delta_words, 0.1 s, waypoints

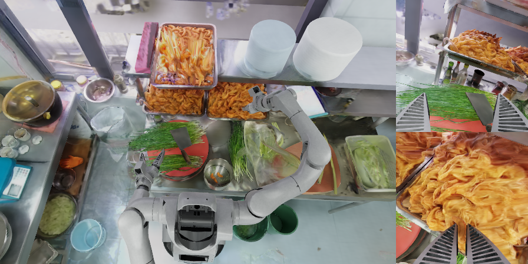R 302 1167 775, -23 87 44, 89 0 46, 15. L -227 1231 509, 6 38 92, 95 -30 6, 119. Camera 1602, 2 89 46, 100 -2 0

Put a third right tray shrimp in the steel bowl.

R up 8 near 2 tipaway 0 close 1
